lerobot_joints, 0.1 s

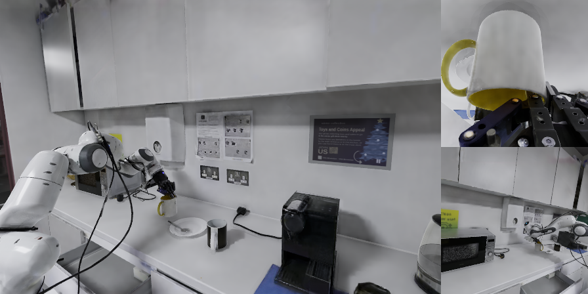R joints 29 36 -7 -76 -36 98 115, 685 122 118, 9 -66 -74, 99 13 0, 10. Camera -100 -776 551, 80 58 -13, 58 -81 -2
{"j1.pos": 28.9, "j2.pos": 35.9, "j3.pos": -7.2, "j4.pos": -76.2, "j5.pos": -36.3, "j6.pos": 97.8, "j7.pos": 114.6, "grip.pos": 11}

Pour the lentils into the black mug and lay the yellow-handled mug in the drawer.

{"j1.pos": 28.9, "j2.pos": 35.6, "j3.pos": -7.2, "j4.pos": -77.0, "j5.pos": -36.3, "j6.pos": 98.0, "j7.pos": 114.9, "grip.pos": 0}
